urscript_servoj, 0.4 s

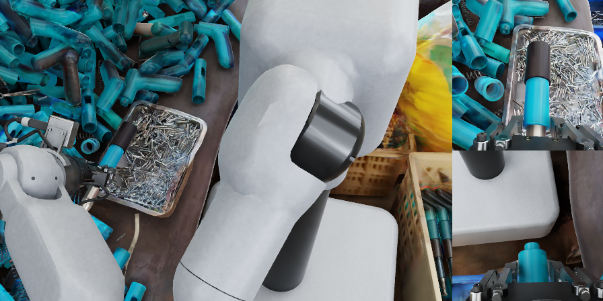R joints -72 -17 -37 114 14 13 -9, 93 -380 -11, 3 37 -93, 100 -8 0, 34. L joints 28 -34 22 -111 -14 28 61, 347 72 92, -5 -60 -80, -100 9 0, 30. Camera -6 581 992, 13 -55 -82, -97 -23 0
servoj([-1.2550, -0.3028, -0.6470, 1.9835, 0.2483, 0.2286, -0.1500]) # right
rq_move(156) # right
servoj([0.4819, -0.5962, 0.3840, -1.9313, -0.2522, 0.4966, 1.0688]) # left
rq_move(169) # left

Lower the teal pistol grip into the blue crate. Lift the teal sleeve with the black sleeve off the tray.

servoj([-1.2827, -0.2048, -0.6706, 1.8163, 0.1878, 0.2656, -0.1244]) # right
rq_move(255) # right
servoj([0.4818, -0.5962, 0.3853, -1.9312, -0.2506, 0.4966, 1.0688]) # left
rq_move(255) # left
